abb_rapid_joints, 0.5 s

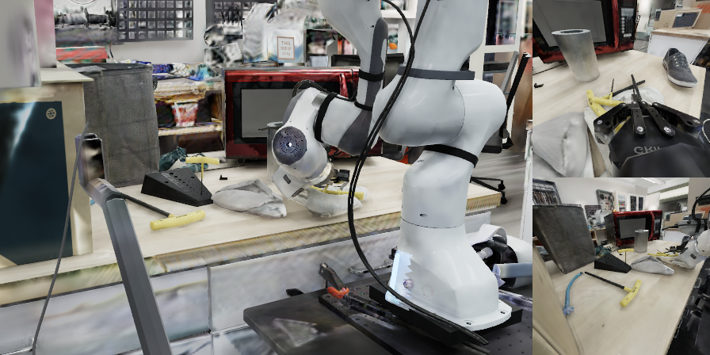R joints -2 -2 24 -166 -101 119 -18, 391 -46 56, 60 -69 -41, -76 -66 -1, 3. Camera -737 744 415, 85 -47 -25, -48 -88 0
MoveAbsJ [-1.6,-2.0,23.7,-166.3,-100.7,119.4,-18.0], vmax, fine, tool0;
g_MoveTo 3.2;

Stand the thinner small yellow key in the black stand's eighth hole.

MoveAbsJ [-1.6,-4.2,23.5,-166.6,-99.6,121.0,-20.1], vmax, fine, tool0;
g_MoveTo 0.1;
